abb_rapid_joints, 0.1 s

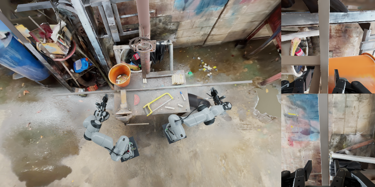R joints -89 77 1 -67 95 94 -54, 290 -1004 13, 100 -10 0, 0 0 -100, 50. L joints 43 64 -24 -103 -108 115 83, 708 338 11, 82 -57 0, 0 0 100, 50. Camera 4 -6 1889, 29 -5 -96, -34 -94 -6
T_ROB_R: MoveAbsJ [-88.7,76.8,0.7,-66.7,94.8,93.9,-53.8], vmax, fine, tool0;
T_ROB_R: g_MoveTo 49.7;
T_ROB_L: MoveAbsJ [43.0,63.8,-23.7,-103.0,-108.2,115.2,82.8], vmax, fine, tool0;
T_ROB_L: g_MoveTo 49.7;

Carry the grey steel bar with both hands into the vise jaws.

T_ROB_R: g_MoveTo 49.9;
T_ROB_L: MoveAbsJ [43.1,63.4,-23.8,-103.6,-107.7,115.1,82.8], vmax, fine, tool0;
T_ROB_L: g_MoveTo 50.5;
